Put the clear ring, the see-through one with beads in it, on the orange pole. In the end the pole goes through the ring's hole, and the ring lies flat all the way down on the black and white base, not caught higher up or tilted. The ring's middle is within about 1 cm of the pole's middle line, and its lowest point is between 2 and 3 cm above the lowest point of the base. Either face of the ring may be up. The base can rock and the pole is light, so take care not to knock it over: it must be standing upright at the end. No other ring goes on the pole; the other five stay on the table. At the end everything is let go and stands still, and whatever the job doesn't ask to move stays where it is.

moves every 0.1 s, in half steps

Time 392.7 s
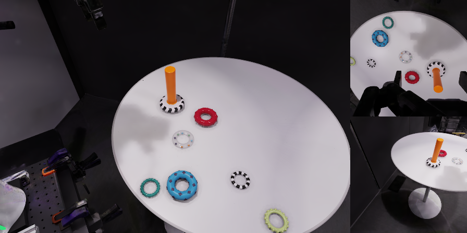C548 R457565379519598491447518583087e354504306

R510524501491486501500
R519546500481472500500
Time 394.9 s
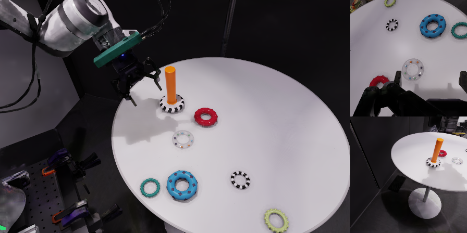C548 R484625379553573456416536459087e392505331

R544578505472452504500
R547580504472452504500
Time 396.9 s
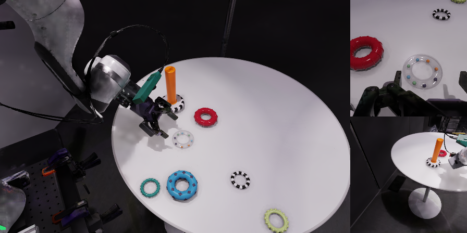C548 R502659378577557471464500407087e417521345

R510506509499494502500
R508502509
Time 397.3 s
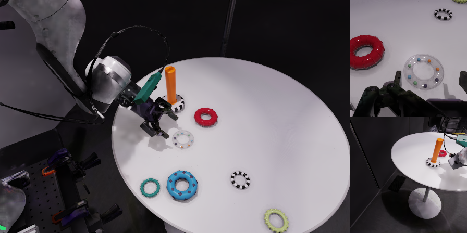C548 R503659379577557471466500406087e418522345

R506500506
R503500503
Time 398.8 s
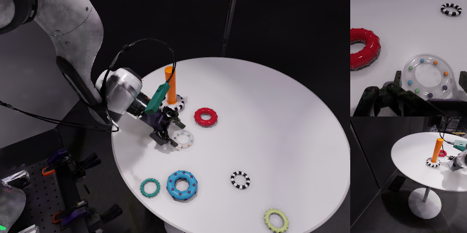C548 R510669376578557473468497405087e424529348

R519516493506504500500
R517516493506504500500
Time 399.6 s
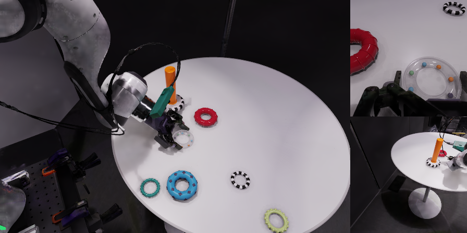C548 R513672375578557473468497405087e427532348

R501502496506504500500
R501502496504504499500
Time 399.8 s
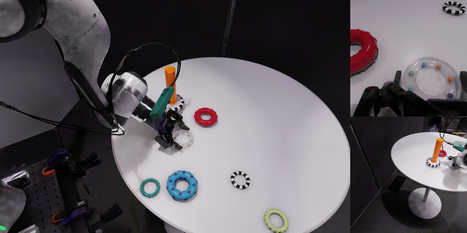C548 R513672375578557473468498405087e427532348

hold
hold
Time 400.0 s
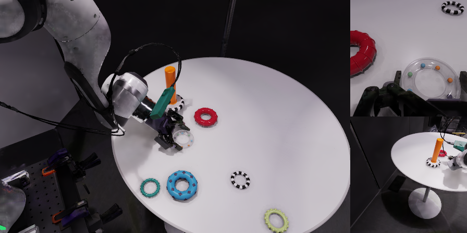C548 R514672374577557472467499406087e427532348

hold
R497502503
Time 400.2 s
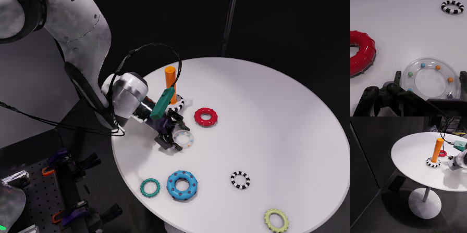C548 R513672374577557472467500406087e427532347

hold
hold
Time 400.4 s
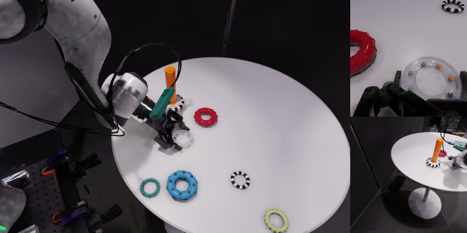C548 R513672374577557473467500406087e427532347

hold
hold
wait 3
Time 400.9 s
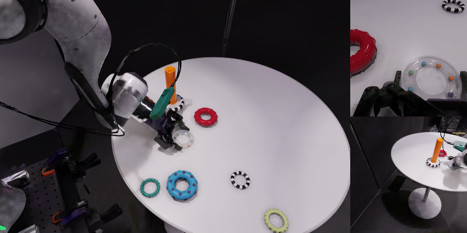C548 R513672374577558473467500406087e427532347

R502498499500500500460
R502498499500500500460
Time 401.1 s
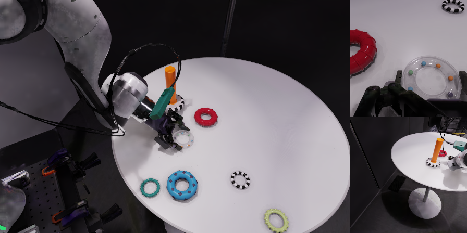C548 R513672374577557473467500406085e428532347

R501498498500500500460
R500500500500500500460
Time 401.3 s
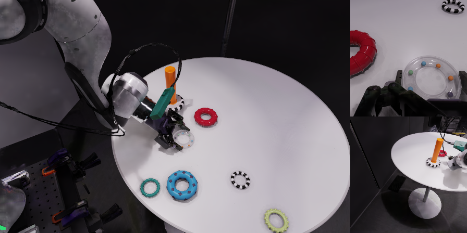C548 R513672374577557473467500406084e428532347

R498500499500500500460
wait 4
R500484500
R500468500
R499434502
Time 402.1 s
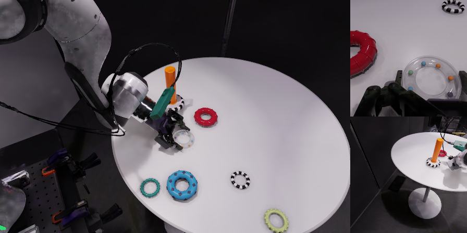C548 R513672374577557473467500406084e428532347

R498400501
R491366501
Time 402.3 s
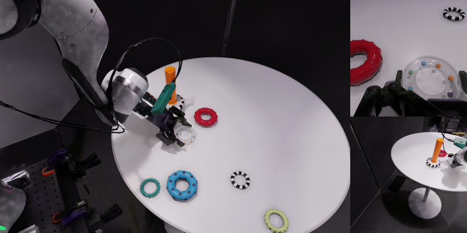C548 R515665376578556473467501406084e425529346

R483346501
R475336505
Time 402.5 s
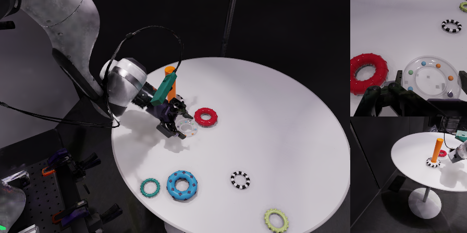C548 R516655377579556473467501406084e421523343

R470336510
R464342522498500506490
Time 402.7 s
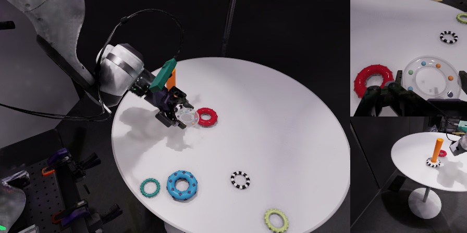C548 R516643379579555473466501406084e415517340

R458350533498500506490
R454370555498500506490
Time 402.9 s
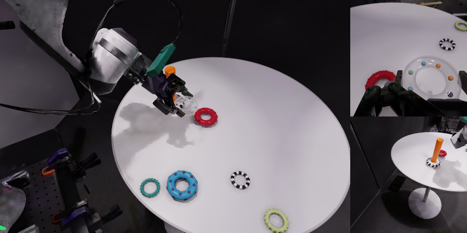C548 R514632383578556473467501406084e409513337

R451384573
R452416582
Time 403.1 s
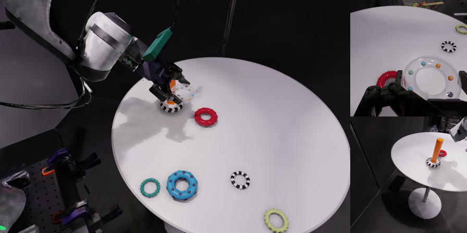C548 R511624389578557474467502406084e404511336

R457442585
R463462585
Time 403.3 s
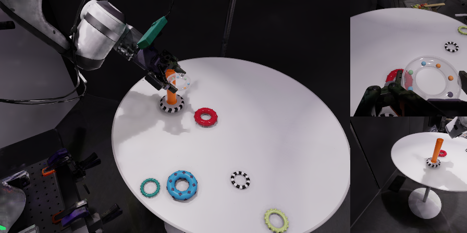C548 R509620394578556474468502405084e402510336

R468480584
R474492586496502505490
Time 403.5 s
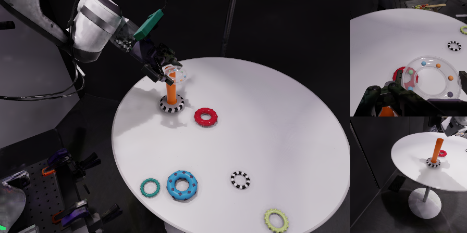C548 R506617402579556474468502405084e402510338

R476504585496502505490
R484508564496502505490
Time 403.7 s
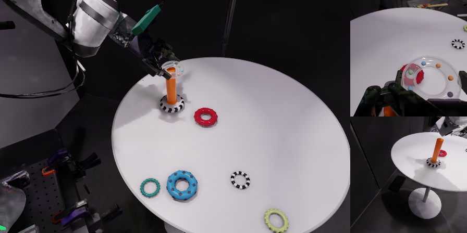C548 R504617408579556475468502405084e402512341

R487512557496504505490
R490512547496504505490
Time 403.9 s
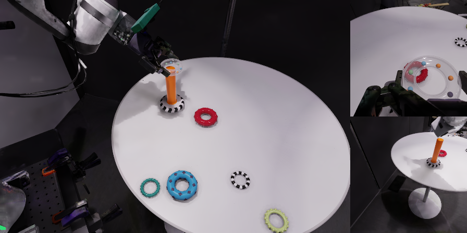C548 R503618412579556475468502405084e403513343

R488512545496504505490
R488510540496504505490
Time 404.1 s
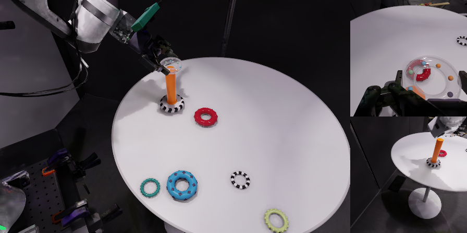C548 R502618415579556475468502405084e404514344

R487508536496504505490
R489508530496504505490
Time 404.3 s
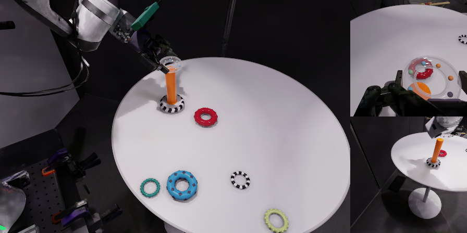C548 R502619418579557475468502405084e405515346

R488506526494504505490
R489506522494504505490
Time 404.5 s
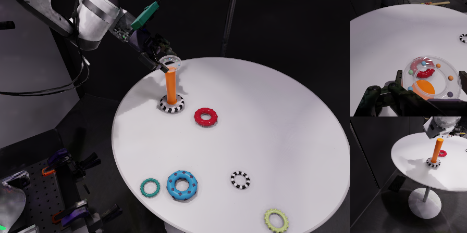C548 R501619419579556474468502405084e406516347

R489506522496502505490
R489506522496502505490
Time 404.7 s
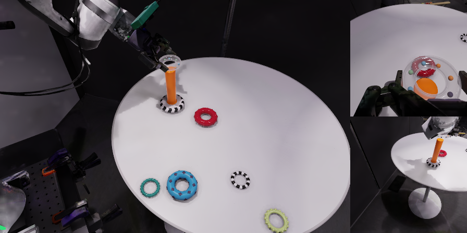C548 R501619421579556475468502405084e406516347

R490504514496502505490
R491502510496504505490
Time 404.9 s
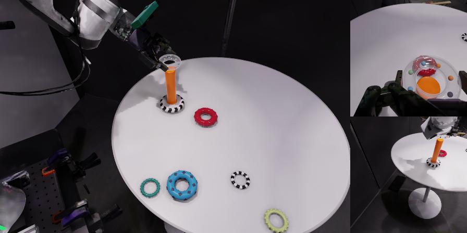C548 R501620422579557475468502405084e406517348

R492502506494504505490
R493502504495504503490
